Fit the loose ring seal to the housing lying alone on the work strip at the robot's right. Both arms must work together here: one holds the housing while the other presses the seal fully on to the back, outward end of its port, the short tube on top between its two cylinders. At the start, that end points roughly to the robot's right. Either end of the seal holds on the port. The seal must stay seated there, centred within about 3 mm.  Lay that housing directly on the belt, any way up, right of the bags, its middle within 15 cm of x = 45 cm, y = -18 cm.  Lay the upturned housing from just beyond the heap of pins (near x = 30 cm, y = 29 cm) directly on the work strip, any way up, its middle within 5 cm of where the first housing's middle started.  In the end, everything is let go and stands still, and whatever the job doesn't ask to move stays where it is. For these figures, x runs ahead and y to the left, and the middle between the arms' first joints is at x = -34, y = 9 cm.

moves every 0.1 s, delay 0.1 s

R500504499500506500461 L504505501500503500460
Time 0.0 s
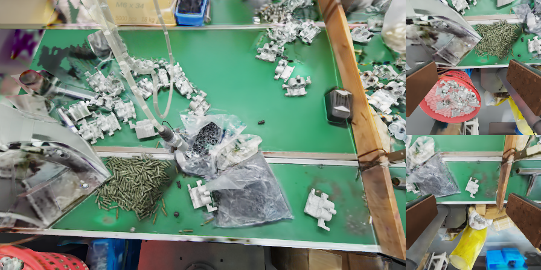C570 R586573263500600496600500496084 L399571266500600499600500493084

R501509497499511500461 L507507502500506500460
R502517496498522499482 L515515502500511500469
R502524494497531499500 L521522502500515501483
R502529494497535499500 L526529502500519501494
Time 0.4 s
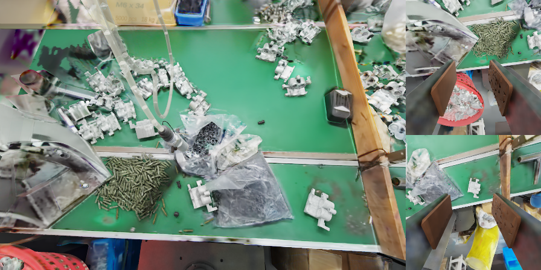C570 R587577263500600496595499468047 L404577267500600499598499482036

R502530494497538498500 L530533502500522500500
R503530493496539498500 L531535501500523501500
R503531493496539499500 L531535500500523501500
R502531493497539498500 L533536498500523500500
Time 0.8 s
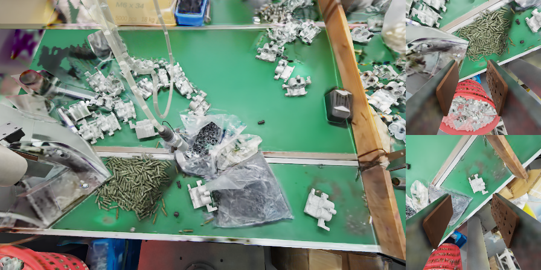C570 R587590262498600493560496420046 L417591267500600499587499451033

R503531493496539497500 L533536496500523500500
R503531493496539497500 L531535494500523501500
R502531493496539497500 L531535493500523501500
R502531492495538497500 L532535492500523500500
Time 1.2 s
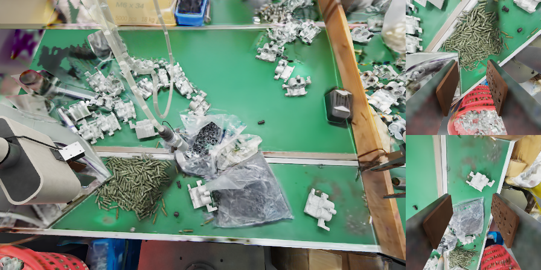C570 R588603260497600491501491400046 L430607265500600499566499425033

R503531492495539497500 L532535490500523500500
R503531493496539496500 L532535488500523500500
R502530493495539496500 L532534487500522501500
R502531493495539496500 L532534486500522501500
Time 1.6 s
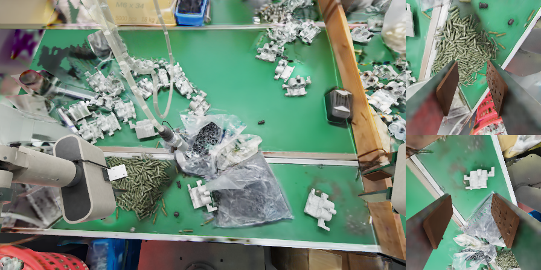C570 R589614259495599489450488414046 L442621261500600499540499408033

R503531492495538496500 L531534485500522500500
R502531492495539495500 L532534483500522500500
R502531493494539495500 L531533482500521500500
R503531493494538495500 L530532481500521500500
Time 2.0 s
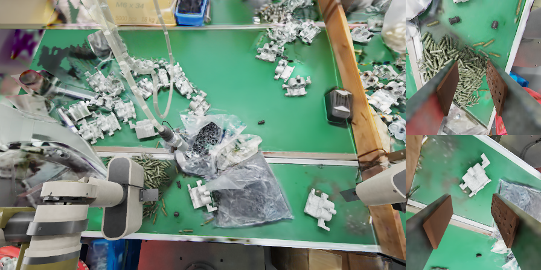C570 R590629257493599486406489468046 L457637252500600499504499400033

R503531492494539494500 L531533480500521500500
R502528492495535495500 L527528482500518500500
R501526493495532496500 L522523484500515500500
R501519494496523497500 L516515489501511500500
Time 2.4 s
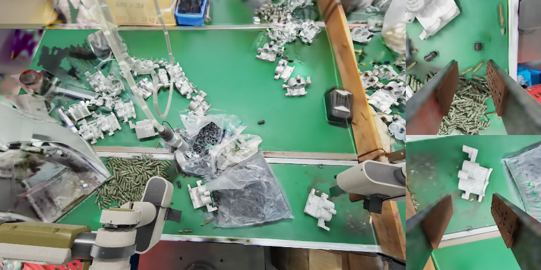C570 R590641255491598483403496526046 L468651244501600499475499403033

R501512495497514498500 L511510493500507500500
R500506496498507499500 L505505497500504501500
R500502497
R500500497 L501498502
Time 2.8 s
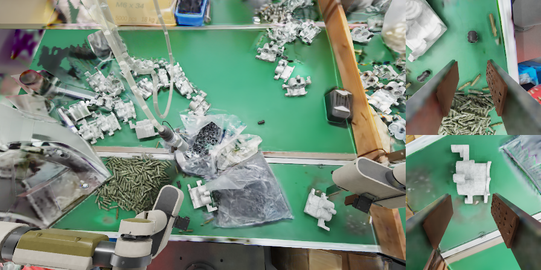C570 R591645255491598483410499544046 L472655241501600499467499406032

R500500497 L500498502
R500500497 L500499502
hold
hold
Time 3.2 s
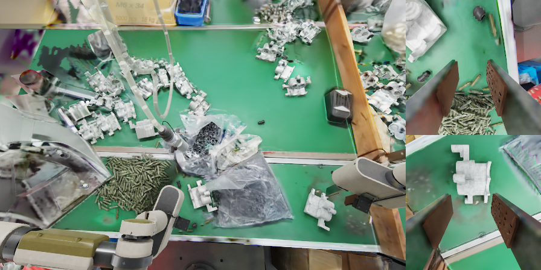C570 R591645254491598483410499544046 L472655241500600499467499406032

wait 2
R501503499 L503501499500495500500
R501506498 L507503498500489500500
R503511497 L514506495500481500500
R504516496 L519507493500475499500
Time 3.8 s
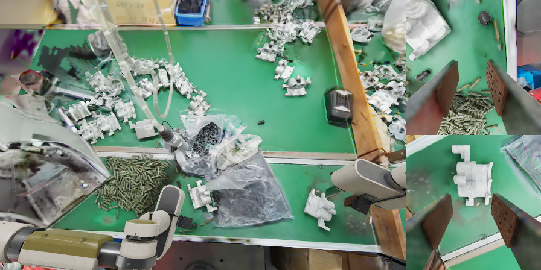C570 R591647253491598482410499544046 L474655241500600500479500402032

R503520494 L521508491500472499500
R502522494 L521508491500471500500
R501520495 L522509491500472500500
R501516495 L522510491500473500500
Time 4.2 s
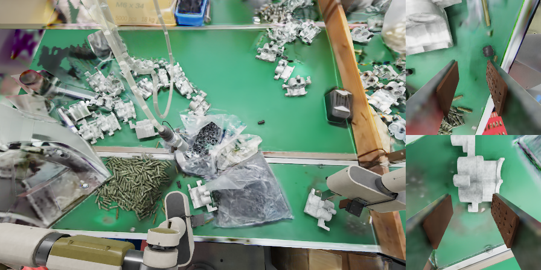C570 R592655252491598482410499544046 L483659237501600500523500403032

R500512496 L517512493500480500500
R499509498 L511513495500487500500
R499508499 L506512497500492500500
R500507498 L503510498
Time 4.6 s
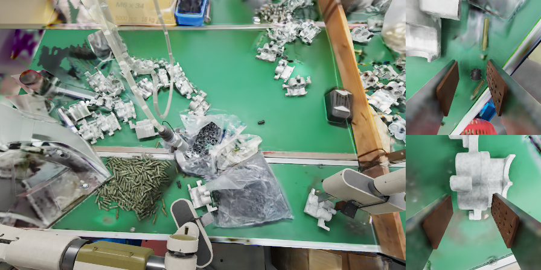C570 R592660250491598482410499544046 L489664235500600500548500412032

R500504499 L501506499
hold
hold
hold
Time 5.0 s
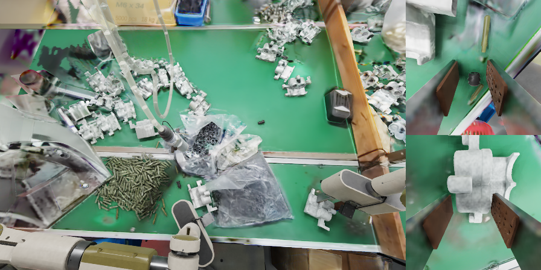C570 R592662250491598482410500544046 L489666234500600500549500413032

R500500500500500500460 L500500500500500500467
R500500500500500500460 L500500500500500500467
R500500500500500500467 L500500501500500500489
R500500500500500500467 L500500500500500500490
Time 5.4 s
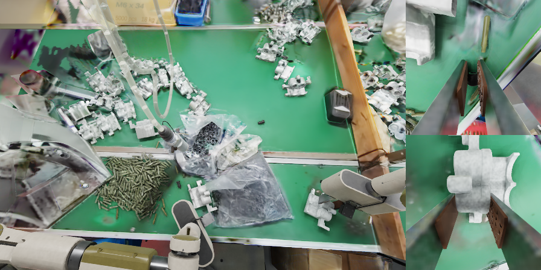C570 R592662250491598482410499544033 L489666234500600500549500413011

R500500500500500500467 L500500500500499500490
hold
R498491501 L500491500
R497481503 L501483500
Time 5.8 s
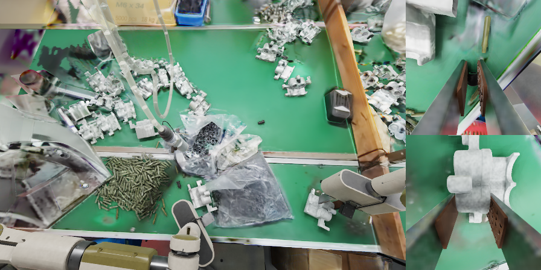C570 R592661250491598482410500544033 L489666234500600500550500413011

R487467510499504501490 L504468502501503499490
R476455514497506502490 L506455503503505498490
R457461521495512505490 L513455507509515496490
R443472525492518508490 L520459510513524493490
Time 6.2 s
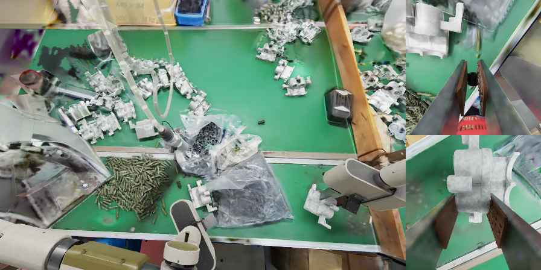C570 R584647254486597479414499551033 L491651235503600504543502410011

R436484525490521510490 L522471509514527492490
R433492525490522510490 L520482511515527492490
R433495522490522510490 L520488508514527492490
R433496520490522510490 L519490508514526493490
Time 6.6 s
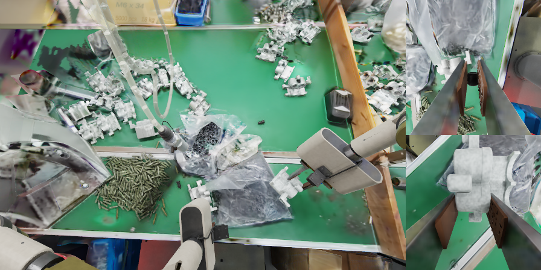C570 R558641266465590474436497577033 L501640239520596520504520402011

R438497505492516507490 L519490509514526493490
R440497490494512505490 L520491508514527492490
R460499484497506503490 L521492508514526492490
R477500483 L523493508514526492490
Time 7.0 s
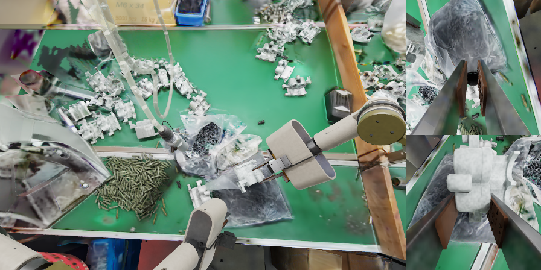C570 R533640268449583475456500590033 L510635243542587527468542415011

R491500490 L527495507514526492490
R498500497 L529496506514526493490
L531498506513524493490
L532500505512522493490
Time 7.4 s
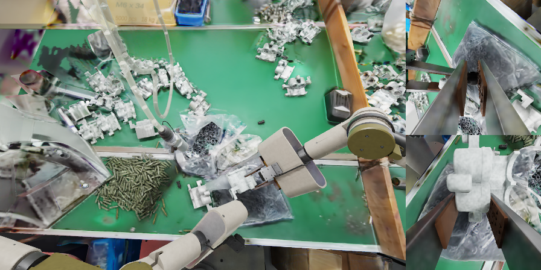C570 R529640265449582475456500590033 L524632244564574522446564445011

L525501507509518495490
L516501511506512497490
L507501515504507498490
L499502516502503499490
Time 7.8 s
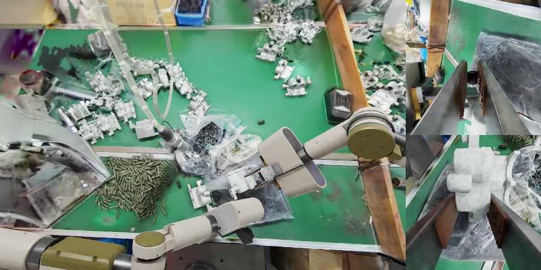C570 R529640265449582475456500590033 L533632247574566514440573468011

L498500510
L499500504
hold
hold
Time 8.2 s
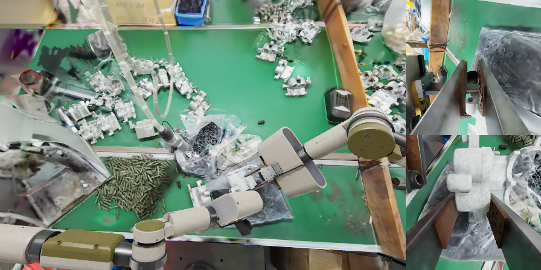C570 R529640265449582475456500590033 L533632250574566514440574470011

hold
L501500502
L502500504
L499500507
L496500509
L496499509
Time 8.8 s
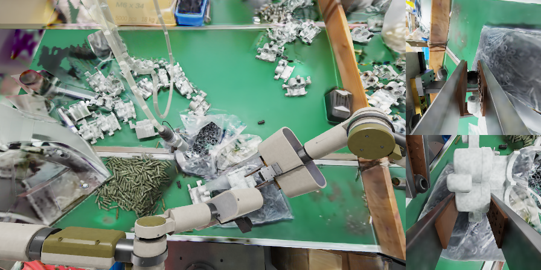C570 R529640265449582475456500590033 L533632252574566514440574470011

L495500509
L496500508
L496500507
L496500507
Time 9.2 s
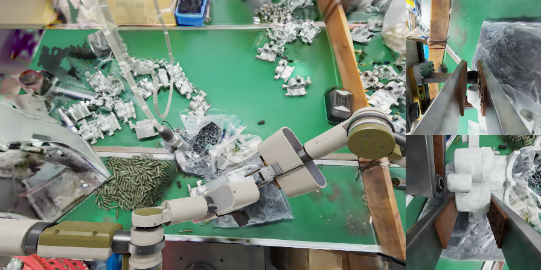C570 R529640265449582475457500590033 L531632255574566513440574470011

L496500507
L497500505
L499501502
L501501498
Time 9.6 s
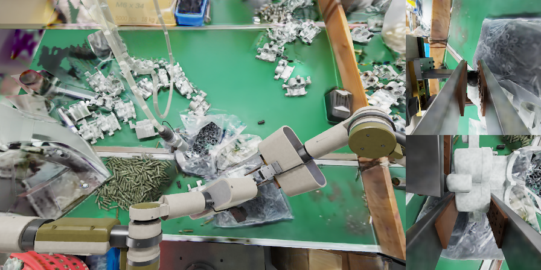C570 R529640266449582476457500590033 L531632257575565513441574470011

L503500495
L502500496
hold
hold
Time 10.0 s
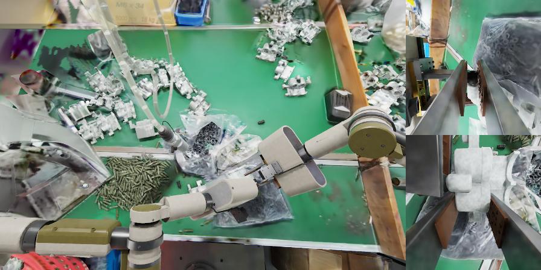C570 R529640266449582476457500590033 L531632257574565514440574470011

hold
L500500500500500500517
L500500501500500500517
L500500500500500500506
hold
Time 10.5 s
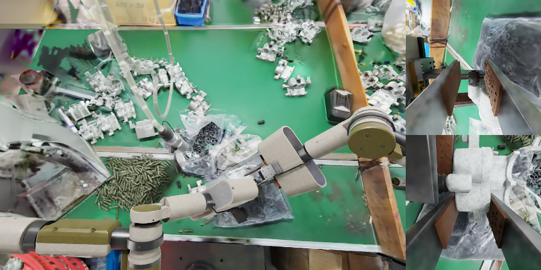C570 R529640265449582476457500590033 L531632257574565514440574470027

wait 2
L494494496
L489488492
L474484487496498507500
L460481483493497514500
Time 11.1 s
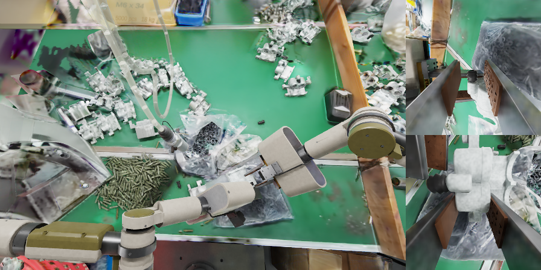C570 R529640265449582476457500590033 L527629254573567513439572468027

R505499506500502499490 L457489487491496521500
R509499511500503498490 L455498491488495527500
R517498523501506495490 L456499491486494527500
R524497532501509493490 L452498493486492528500
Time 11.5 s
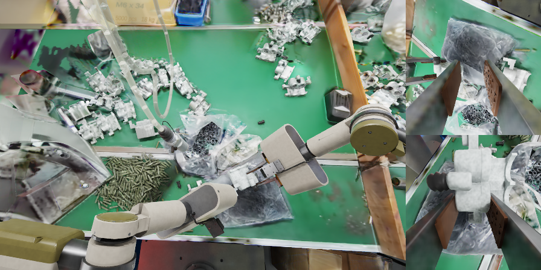C570 R531640268450583477460501591033 L507627249544590505421541454027

R529496539502511493490 L446498494488490523500
R532496542502511492490 L440499495489488519500
R535496545502512491490 L434500499491485515500
R533496545502512491490 L435500500493484510500
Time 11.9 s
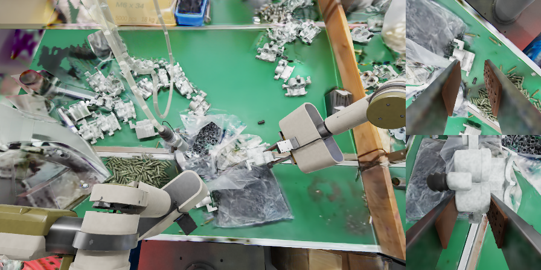C570 R545638284458589486475503597033 L482627247511599492422504437027

R533496544502512491490 L434500503495483506500
R533496544502512491490 L433500505497481503500
R533499544502512491490 L435501515498480500500
R532501544502511492490 L438503525498479499500
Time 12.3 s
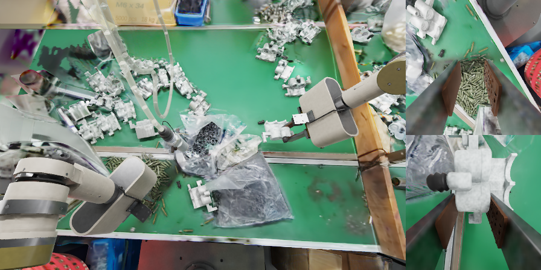C570 R560637303468595495494503600033 L454627250506599487441493419027

R532506543502510492490 L446504538498477497500
R530510541502510493490 L453505549500477495500
R526524535501507495490 L465506556501480493500
R521537529501504497490 L473507560501481492500
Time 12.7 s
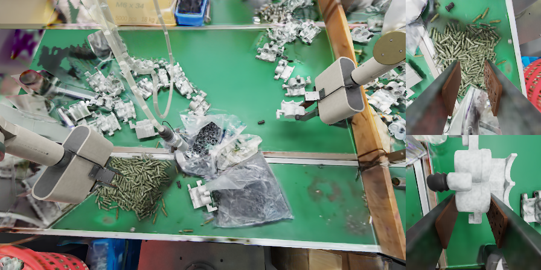C570 R575641320479598501509501600033 L434628268515598489470494405027

R512539517 L479507561501481492500
R506538508 L482507562502482492500
R502529504 L483508563502482492500
R500519501 L483508564501482492500
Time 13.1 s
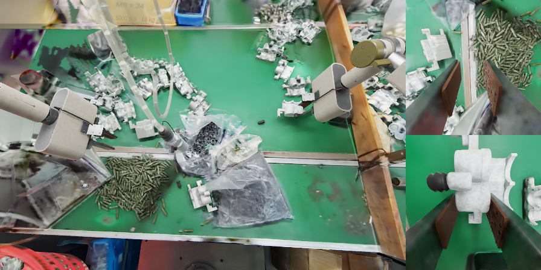C570 R581656327481598502512500599033 L426631296530595498497499400027

R500512500 L490518554501485494500
R500509500 L500529543501489495500
R500506500 L506528523500494497500
R499505500 L507522506
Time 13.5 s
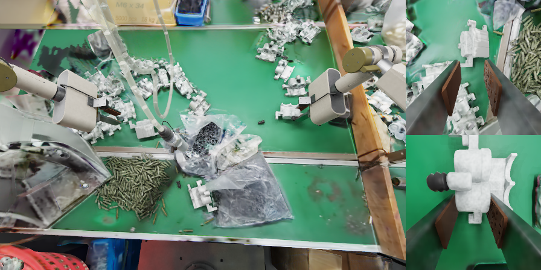C570 R581661327481598502512500599033 L424640317538592506517499401027

R499503500 L505512501
L502503500
hold
hold
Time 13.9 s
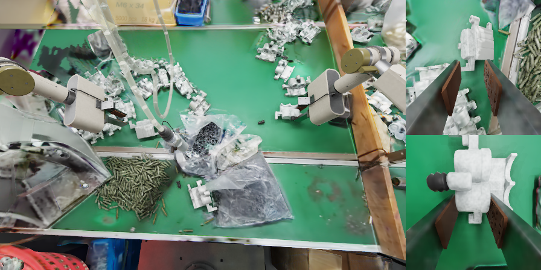C570 R581662328481598502512500599033 L426645317539592505518498402027

hold
R500500500500500500514 L502504499501500500540
R500500500500500500512 L504508498501500500540
R504495500500500500508 L504511497500500500535
R508491499 L505512498500499500517
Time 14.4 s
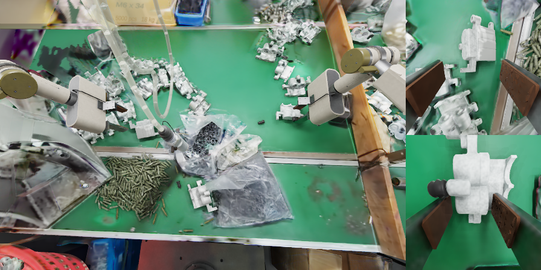C570 R581662328481598502512500599047 L426646317538592507518500402073

R514482498 L505512498
R518473497 L505513497
R518463494 L508520497
R514457490 L511527498
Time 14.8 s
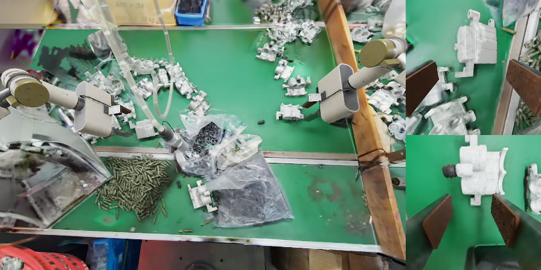C570 R587653326481598502512500599046 L429652316538592507519500402083

R510459489 L511526499
R506465490 L510522500500499500500
R503475493 L507516501
R503484496 L505511500
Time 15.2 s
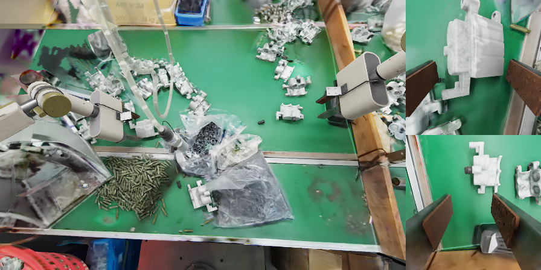C570 R589638322481598503512500599046 L433662316538592508519500402083

R502492498 L503506500
R501498500 L501502499
hold
hold
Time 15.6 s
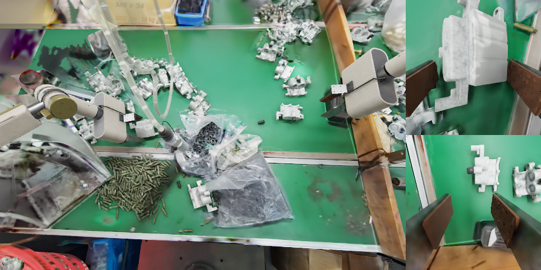C570 R590635321481598503512500599046 L434664316538592508520500402083

hold
R500500500500500500538 L500500500500500500460
R500500500500500500538 L500500500500500500460
R500500500500500500517 L500500500500500500460
L500500500500500500460
